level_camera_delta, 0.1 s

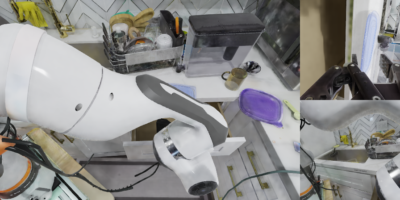R 125 544 369, 1 41 91, -4 -91 41, 41. Camera 569, 0 79 61, 100 0 0

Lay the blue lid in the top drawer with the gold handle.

R510507512501495505499
